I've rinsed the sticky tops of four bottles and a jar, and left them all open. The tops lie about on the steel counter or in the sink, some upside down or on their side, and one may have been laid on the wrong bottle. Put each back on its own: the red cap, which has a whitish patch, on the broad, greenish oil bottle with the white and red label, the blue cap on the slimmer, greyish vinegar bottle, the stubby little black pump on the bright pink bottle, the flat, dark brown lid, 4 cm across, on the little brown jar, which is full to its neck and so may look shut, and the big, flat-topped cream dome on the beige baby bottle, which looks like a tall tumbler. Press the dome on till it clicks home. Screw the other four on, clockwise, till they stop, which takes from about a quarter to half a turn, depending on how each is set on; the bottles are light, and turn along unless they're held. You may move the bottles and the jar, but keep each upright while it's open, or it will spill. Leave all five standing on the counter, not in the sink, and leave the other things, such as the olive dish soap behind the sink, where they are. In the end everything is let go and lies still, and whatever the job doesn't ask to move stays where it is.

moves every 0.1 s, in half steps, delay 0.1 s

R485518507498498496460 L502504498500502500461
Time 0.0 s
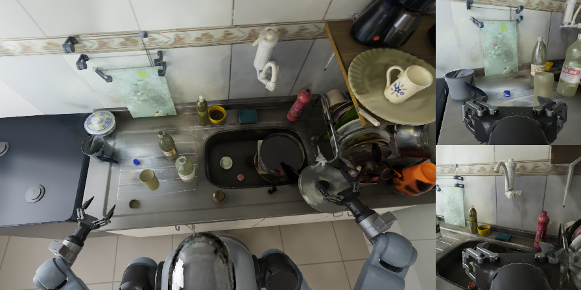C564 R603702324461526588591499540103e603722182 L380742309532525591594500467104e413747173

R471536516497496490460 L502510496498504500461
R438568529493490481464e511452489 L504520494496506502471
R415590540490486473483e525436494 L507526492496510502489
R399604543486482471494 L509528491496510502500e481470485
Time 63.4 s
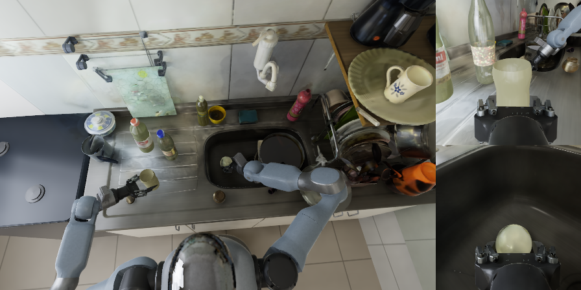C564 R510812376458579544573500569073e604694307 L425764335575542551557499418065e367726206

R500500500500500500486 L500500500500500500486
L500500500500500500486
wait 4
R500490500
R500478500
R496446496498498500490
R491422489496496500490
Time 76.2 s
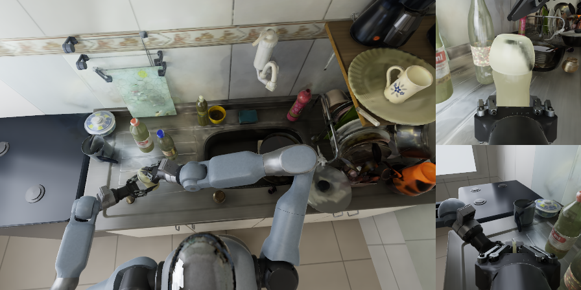C564 R417724333419553526531501595007e566658319 L425764335575542551556499417065e367726206

R500500500500500500540 L500500500500500500534
R500500500500500500540 L500500500500500500527
R500500500500500500540 L500500500500500500510
R500500500500500500538
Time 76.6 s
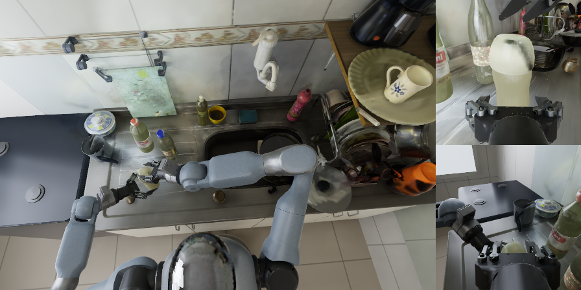C564 R417724333419553526531501595055e566658319 L425764335575542551556498417096e367726206

R500500500500500500525
R500500500500500500511
hold
hold
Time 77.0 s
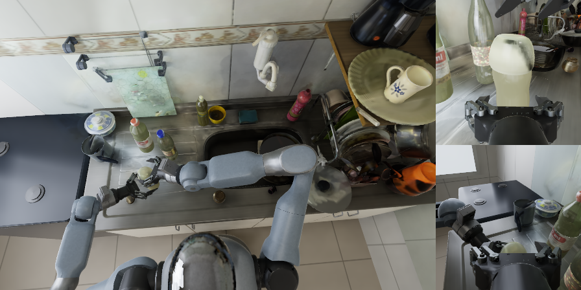C564 R417724333419553526531501595087e566658319 L425764335575542551556498417097e367726206

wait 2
R519494487498494498500 L494496496
R538488477496486496500 L489494491
R573484457494476496500 L477488482
R603488444492468497500 L470484478
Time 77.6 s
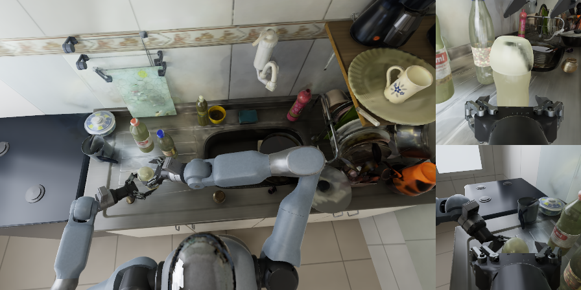C564 R425722328418556515521504598087e576658315 L423762333575542550556499417097e368726204

R620512449490472499500 L462484477
R622532455490478501500 L462484477
R621550463492486505500 L460486477
R619556469491490509500 L460488475
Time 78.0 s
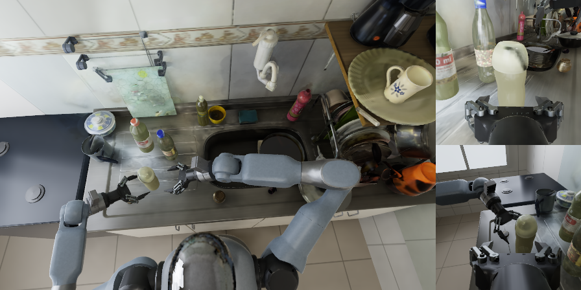C564 R446725320417555500505508600087e597662305 L417758329575542550556499417097e369726200

R620560473491492509500 L456494473498498504500
R620558481493496512500 L454500470495498508500
R619552487493500514500e590570392 L450508466493498510500
R623550491493502514500 L447514464491500511500e496464480
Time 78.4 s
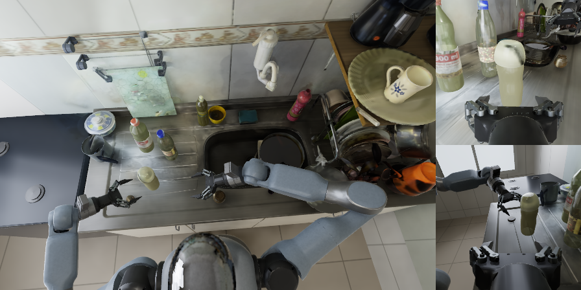C564 R472736316413548493499512599087e618674287 L408757323573546550556499417097e370725197

R622542499497506516500 L445518464491500513500e491456481
R626540505499510514500 L445520462491500513500
R622548503503512510500 L445522460489498513500
R614556505507514509500 L445518462489498513500
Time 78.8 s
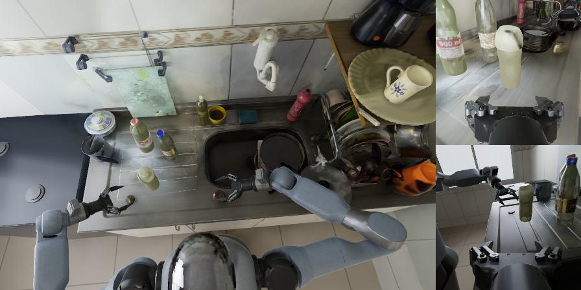C564 R498744316408539496501512599087e631686263 L397761315569556546556499417097e370719193

R581576494512512501500 L449516464491500511500e493456485
R553594486515512493500 L450516466493498512500e493448485
R521570482509508493500 L464514475493498508500
R505544482502504496500 L479510484496500504500
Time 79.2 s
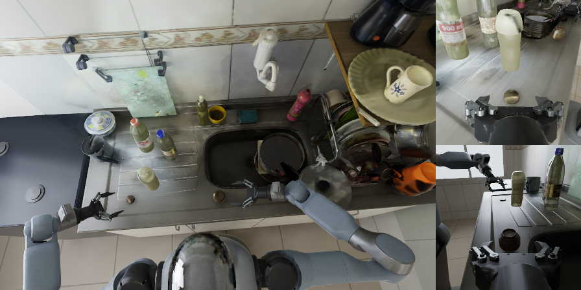C564 R513760315409540508510503599087e634690248 L388764308563564543557499418097e369713190

R497516492 L491506491
R498506494 L496502498e496482500
Le496482500
hold
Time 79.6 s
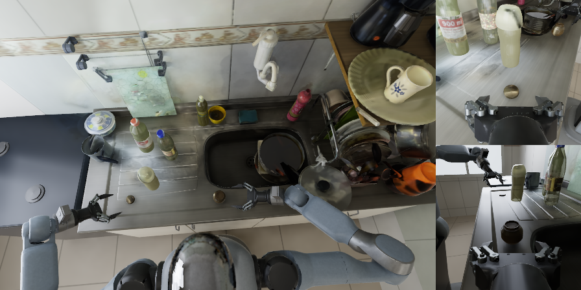C564 R513764314409541509511502599087e634690247 L386765307563565542557499418097e369711190

hold
hold
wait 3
R484506501 L508508507500500500468
R468512502 L517518513500500500468
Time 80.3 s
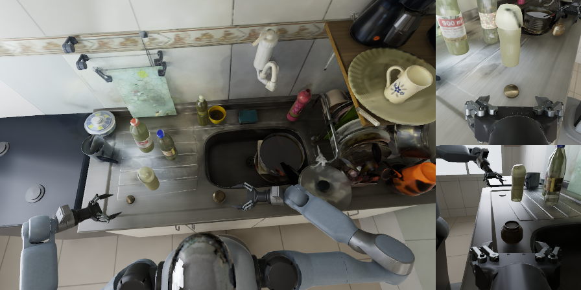C564 R513764314409541510511501599087e634690248 L386765307563565543557499418093e369709190

R450520498 L535532519498500500476
R438526499 L544538525500502500493e485476517
R442524498 L543536521e485476519
R450520498 L535536513
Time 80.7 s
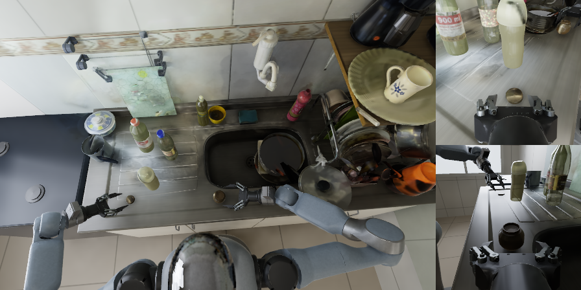C564 R503769315409541510511501599087e632689260 L391771312562565543557500418067e367707193

R470514500 L525522508
R484508499 L518512505
R494504502 L508504503
L506502498
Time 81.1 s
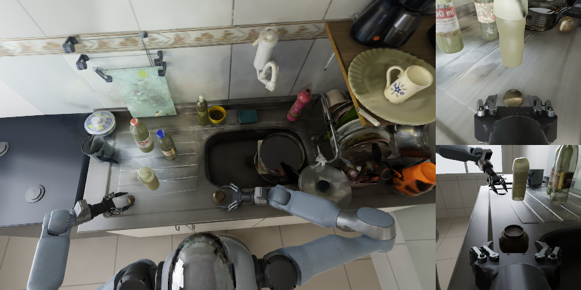C564 R497771315409541509510501599087e629689269 L395775314562566543557499418067e365706195

L504500498
L504500498
hold
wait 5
R500500500500500500460 L500500500500500500464
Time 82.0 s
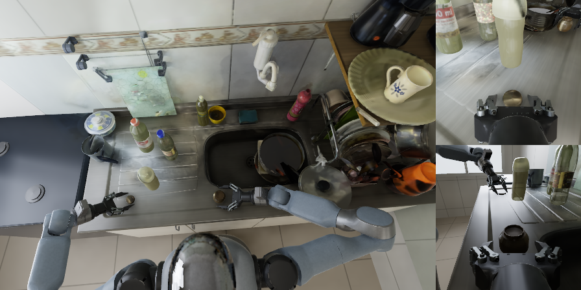C564 R497771315409541509511502599087e629689269 L396775314563565542557499418067e365706195

R500500500500500500460 L500500500500500500464
R500500500500500500464 L500500500500500500474
R500500500500500500483 L500500500500500500489
R500500500500500500483 L500500500500500500489
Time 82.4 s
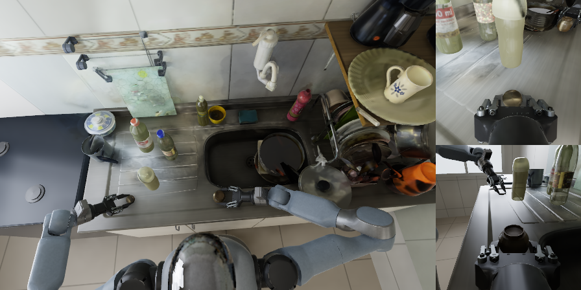C564 R497771315409541509511502599059e629689269 L396775314563565542557499418043e365706195

R500500500500500500483 L500500500500500500489
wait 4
L500490500
L500482500
L514470501500496498490
L530462498502492496490
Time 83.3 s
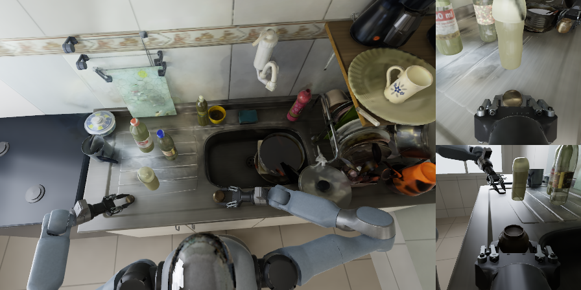C564 R497771315409541509511502599059e629689269 L396773313563565543557499418043e366707193

L577470492507484492490
L613482484509478489490
L642484475511488489490
L648482475513498493490
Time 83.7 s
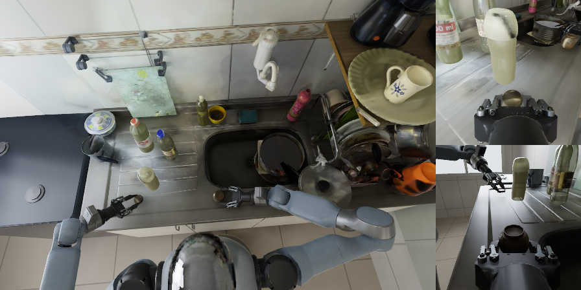C564 R497771315409541509511502599059e629689269 L415768312560558555568499427043e374711182

L648478481514516501490
L644474485513528509490
L638468504511538515490
L637468514509546517490
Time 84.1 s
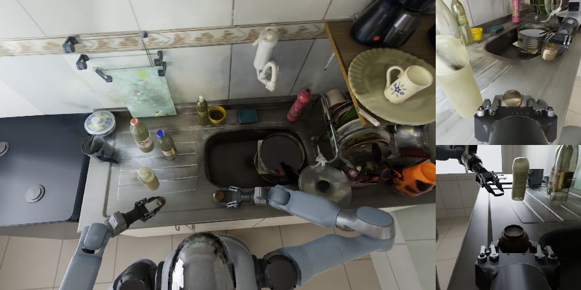C564 R497771315409541509511502599059e629689269 L440764310564556552558508419043e375711183

L630466530503542514490
L626468538497536512490
L621472541487522509490
L615478545480506504490
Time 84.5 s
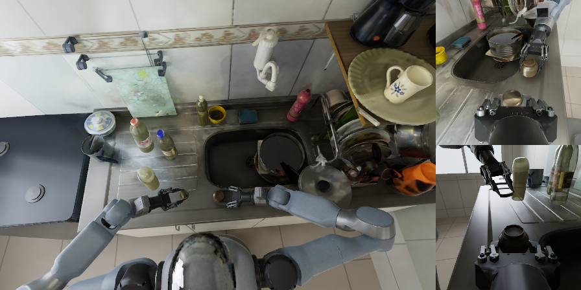C564 R497771315409541509511502599059e629689269 L468756316571562533534511407043e358698219

L598496529482498501490
L587508515486494499490
L556518498490496499490e527456588
L533516492e518476550
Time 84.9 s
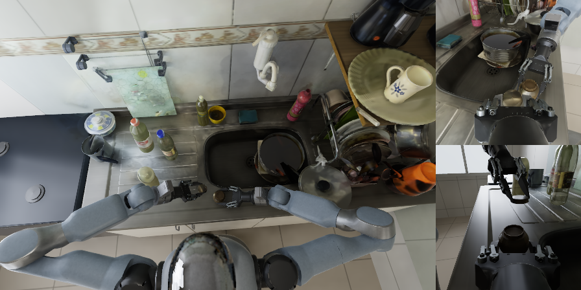C564 R497771315409541509511502599059e629689269 L489756321571565527536499407043e359676256

L513512493
L506504494
hold
hold
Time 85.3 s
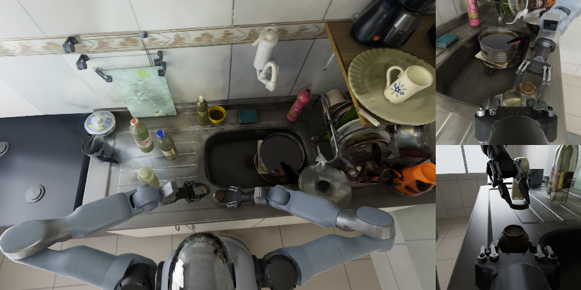C564 R497771315409541509511502599059e629689269 L490757320571565526536499407043e361674262

hold
L515504493
L529504490
L552502480
L566502475
L560506472
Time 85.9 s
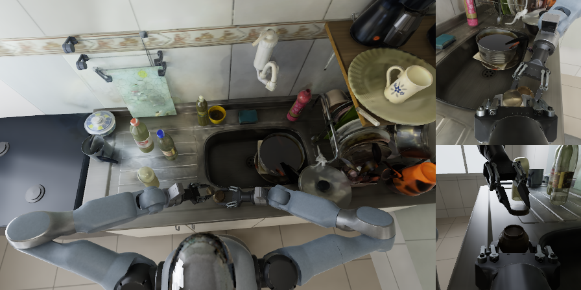C564 R497771315409541509511502599059e629689269 L498758318571565527537499407043e364672268

L548510478
L527516488
L510518495
L500520500
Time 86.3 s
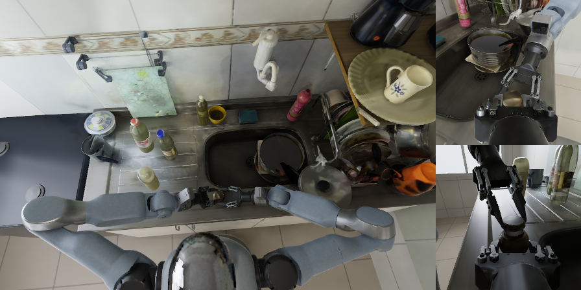C564 R497771315409541509511502599059e629689269 L506760314571565526535499406043e370671279

L498522504
L498518504
L498518502
L498512500
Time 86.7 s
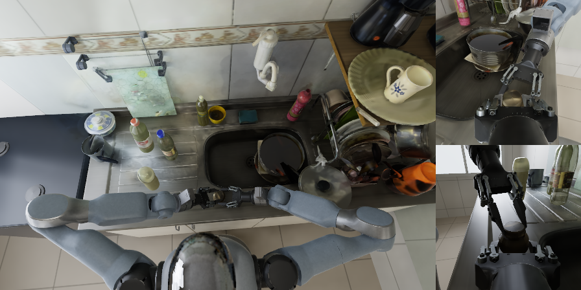C564 R497771315409541509511502599059e629689269 L506763315572565526536499407043e371673281

L498506500
L498504500
L498504500
L498504500
L498504500
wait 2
L500502500500514500490
L502502500500526500490
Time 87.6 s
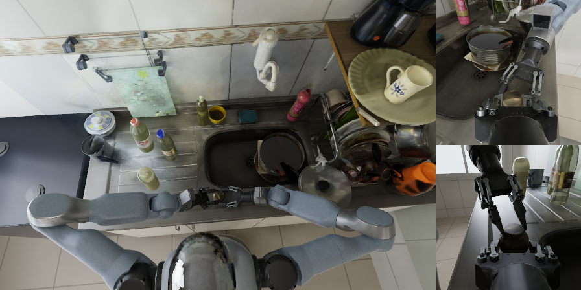C564 R497771315409541509511502599059e629689269 L506764315572565523531499405043e371672282

L500502500500544502490
L500502498500558502490
L498502500500560500490
L498502500500562500490
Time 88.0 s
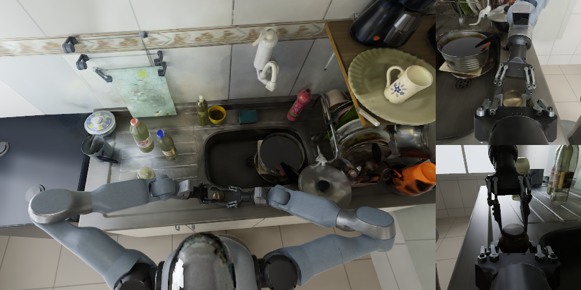C564 R497771314409541509510502599059e629689269 L506764313576565495494500400043e376669287

L498502500500562500490
L498502502500562500490
L498502502500562502490
L498502502500562502490
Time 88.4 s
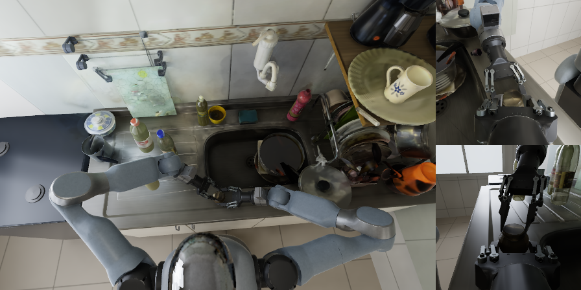C564 R497771314409541509510502599059e629689269 L505764312565565461450499414043e390669299

L498502502500562500490e579530564
L498502502500562498490e586534561
L498502502500562498490
L498502502502562500490
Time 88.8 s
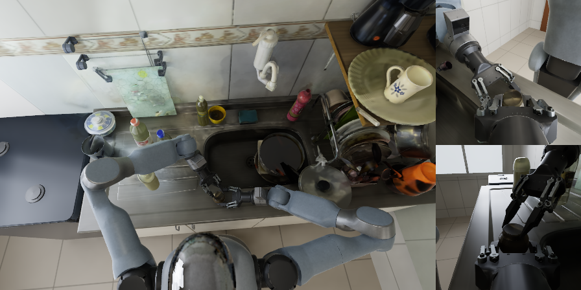C564 R497771314409541509510502599059e629689269 L504764311545565438420499440043e405672311

L498502502502546500490
L500502504500532500490
L500502502500516500490
hold
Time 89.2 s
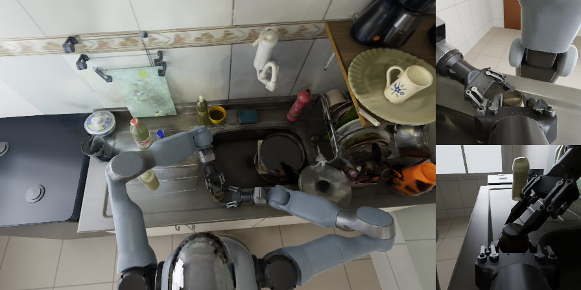C564 R497771315409541509511502599059e629689270 L503764312524565428406499467043e420676317

hold
hold
R500500496502484500490
R500500494502470500490
R501500492500450498490
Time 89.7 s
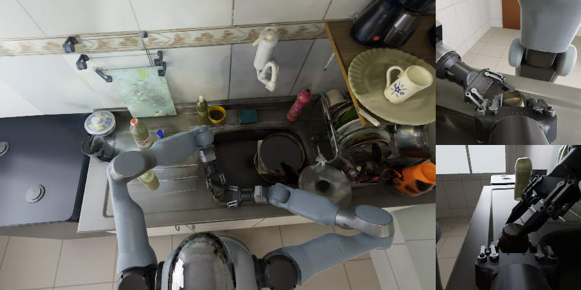C564 R497771314409540503504501600059e628689273 L504764312524565428406499467043e421675317

R501500490500436498490
R500500494502448500490
R500500498502464500490
R500500496500482500490
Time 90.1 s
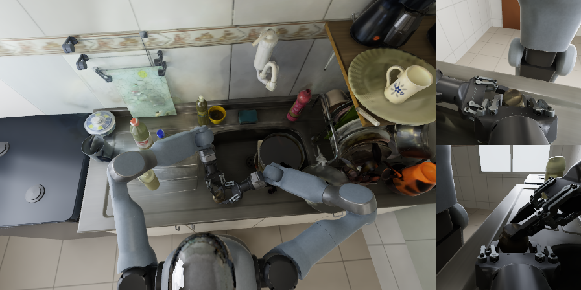C564 R498771312414541468465501594059e619687290 L504764312524565428405499467044e421675317

R500500498500494500490
hold
hold
R500500498500500500538 L498500498500500500540
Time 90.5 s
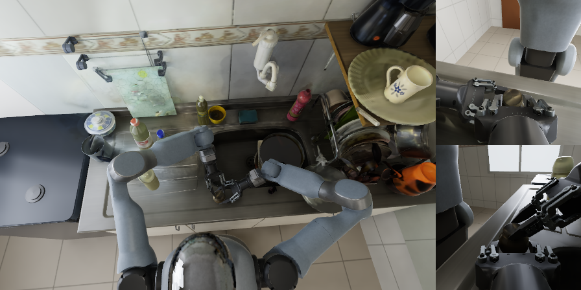C564 R498771312415541466463501593059e617687292 L503764312524565428405499468043e421675317

R500500498500498500538 L498500498500500500540
R498500496500498500530 L504496500498498498540
R498500494498500500511 L504496502500498498526
R498500494 L504498504500498498514
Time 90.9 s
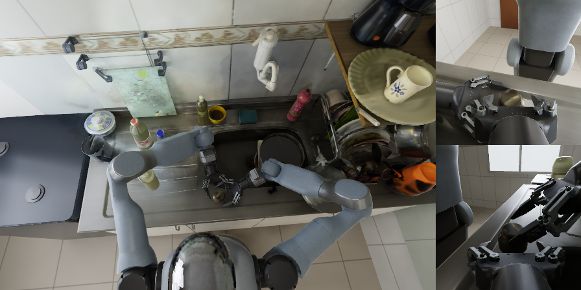C564 R498771313415541466463501593094e617687292 L503765311523565428405499468086e421676317

R500500496 L504496502500500500506
L502496502
hold
hold
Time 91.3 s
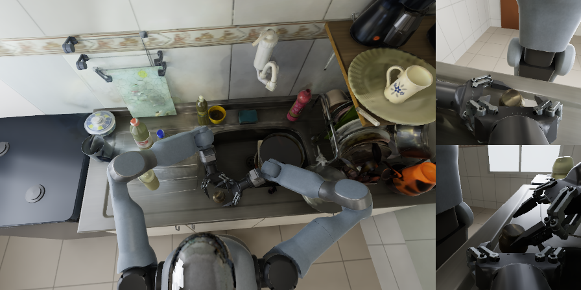C564 R497771312415541466463501593095e617687292 L503764311523565428405499468094e421675317

hold
R514496505 L500492500
R527488510 L500484500
R552476528 L496470502502498500500
R570466535 L490464499502496500500
R580466560503516490500 L482464503504492500500
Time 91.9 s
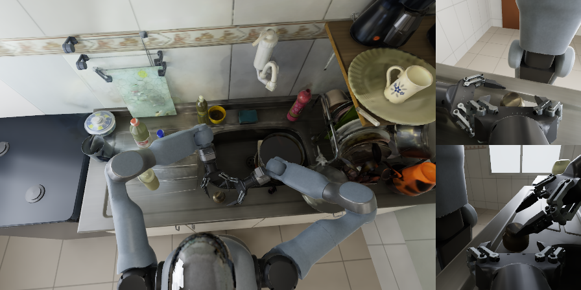C564 R505767314416540465462503593095e620685287 L503760312525566429406499467094e420672316

R582468576503530482500 L476468504506488500500
R585468591504548476500 L467470506508484501500
R587470597502558472500 L459476507508482501500
R585466597502562476500 L457476507506480502500
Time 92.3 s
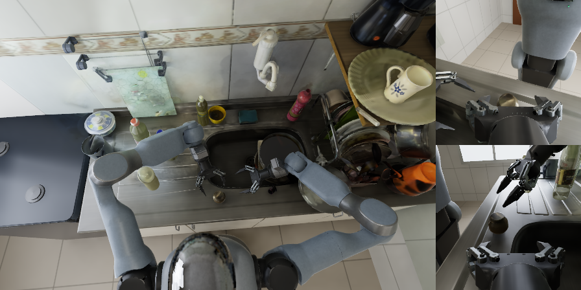C564 R523762331416554488490506599095e628683271 L498753314532569435410502457094e410665311

R583466598503562480500 L458474505506478502500
R583466598507562483500 L457472507506478500500e452452450
R583462600509564485500 L455472507504478500500e456452449
R583462598509564489500 L455470509504478500500
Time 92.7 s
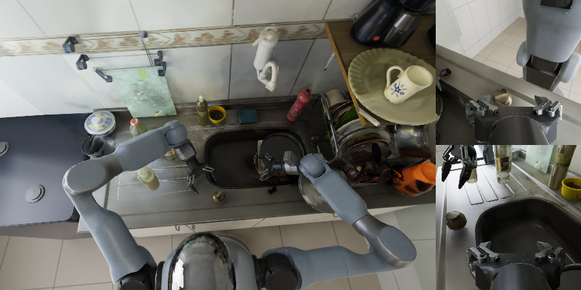C564 R542758352430566527538503593095e633687253 L490747317542572445418504442094e398657301

R583462597511564493500 L455470511502476500500
R585464597512564495500 L455470511500474500500
R585466595514564497500 L455470513500474500500
R585466597518564499500 L453470514498472500500e458482445
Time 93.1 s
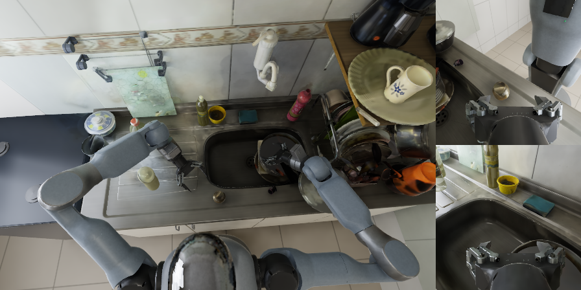C564 R561752374455566561577494563095e634690247 L481740320552573454430505428094e388653290

R585468595520564502500 L453470516496472498500e462484445
R583472595522562504500 L450472518494470498500
R583478593524560504500 L452470518494470496500
R589478593528560506500 L450466518494470496500
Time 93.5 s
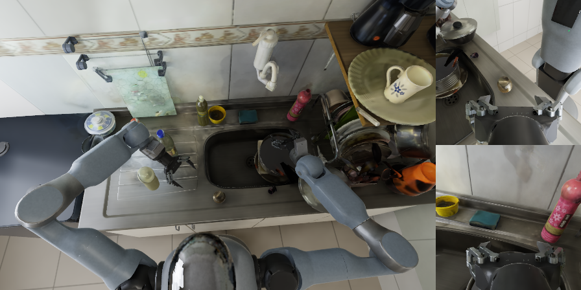C564 R580744395490553584598490518095e633687254 L471733325562570465448504415094e379651279

R591478593529558508500 L450464518492470495500
R586482587530552506500 L455466517492472493500
R580480582530548506500 L457468517492474493500
R556486560522532506500e471508570 L469478512494482496500e488498471
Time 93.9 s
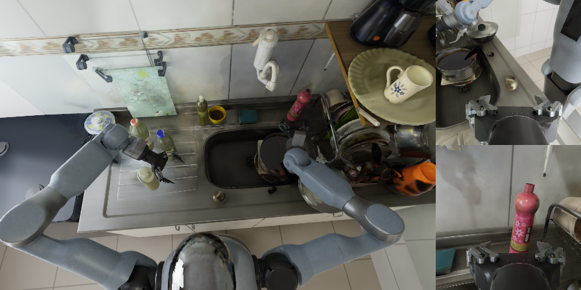C564 R600738415527532591596498472095e627682273 L461725329572565477469500405094e372653268

R535490539514518501500e483514541 L481486509496490498500e497492484
R521496518508510501500 L492496503
R505496508 L496500502
R502494504
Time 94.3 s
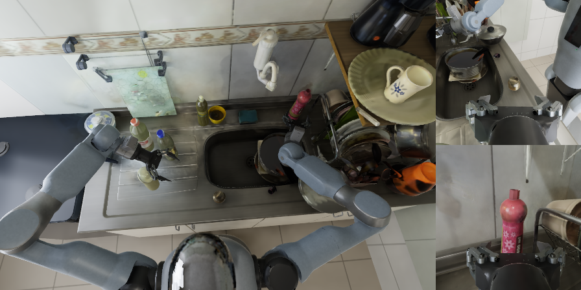C564 R605737420534526590593501464095e624683281 L459723330574564479473499404094e370653265

R500494502
R500494502
R500494502
R500496502
hold
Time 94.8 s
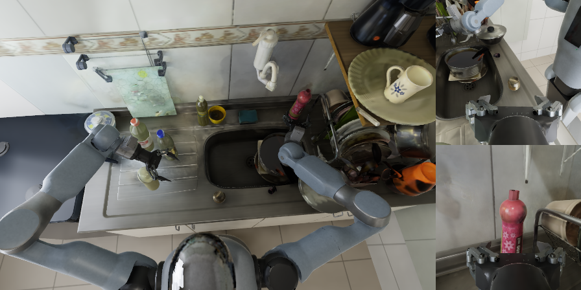C564 R605737420534526590593501464095e624683281 L459723330574564479473499404094e370653265

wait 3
R507504517
R512508531
R522516550
R529520562
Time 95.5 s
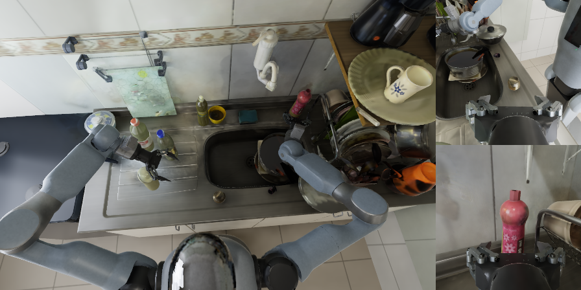C564 R606738426534526591594502465095e622683285 L459723330574564479473499404094e370653265

R530518558
R528514548
R518510531
R513506517
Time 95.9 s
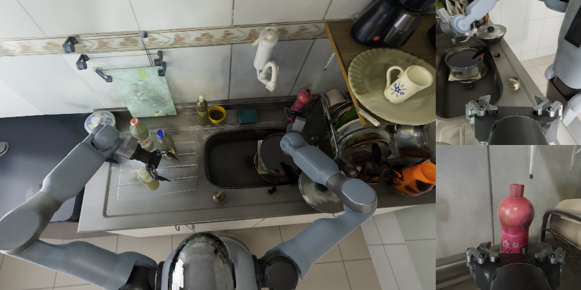C564 R611741436534526590593501464095e618684291 L459723330574564479473499404094e370653265

R506504506
hold
hold
hold
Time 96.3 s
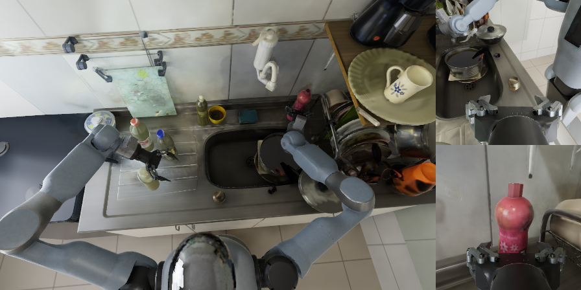C564 R611741437534526590593501464095e617685292 L459723330574564479473499404094e370653265

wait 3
R500500500498500500460
R500500500498500500460
R500496502502500500460
R500496502502500500475
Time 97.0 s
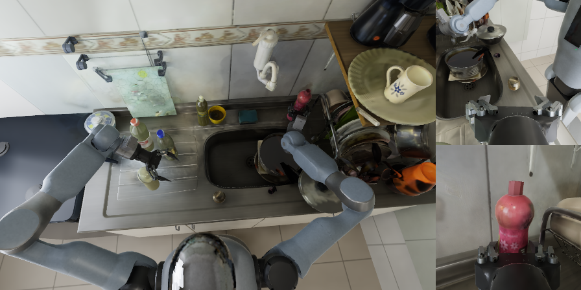C564 R611742437534526590593501464061e617685292 L459723330574564479473499404094e370653265

R500498500500500500485
R500498500500500500485
R500498500500500500485
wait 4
R498490498
R494480496
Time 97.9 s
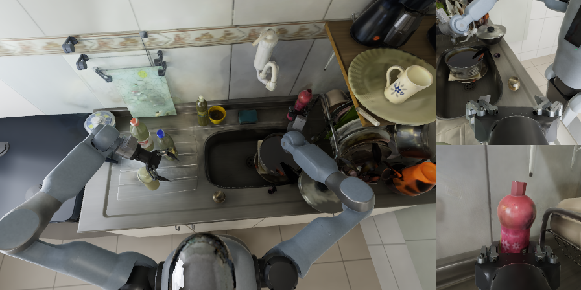C564 R611742437534526590593501464056e617684292 L459723330574564479473499404094e370653265

R475468482500494500490
R458462469500488500490
R430472451502478500490
R406486437502470500490
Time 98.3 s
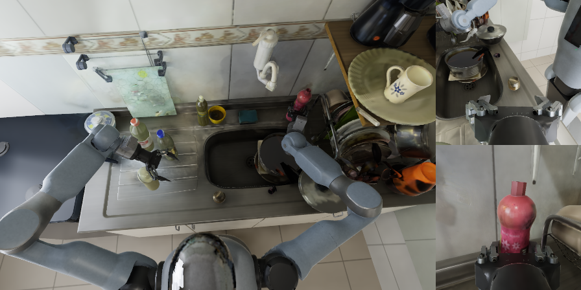C564 R606736432529526592595501469056e621682286 L459723330574564479473499404094e370653265

R397496430498466502490
R397492430498464502490
R399488432502466500490
R399492430500466500490
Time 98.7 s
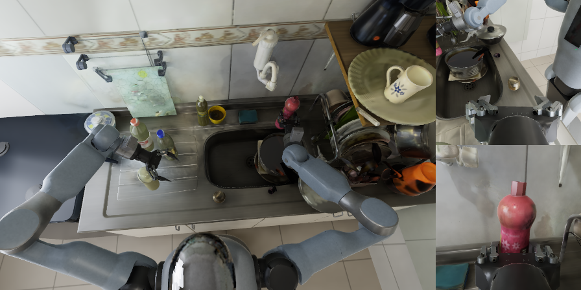C564 R586734419507526596600501493056e627683274 L459723330574564479473499404094e370653265

R397494428500466502490
R401490430500468502490
R401494428500466500490
R401492428502466500490
